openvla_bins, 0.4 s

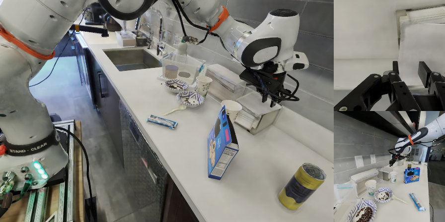R 411 -37 720, 27 68 68, -46 -53 71, 36. Camera 497, 9 -83 -56

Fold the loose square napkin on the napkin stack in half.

133 133 132 128 128 128 103
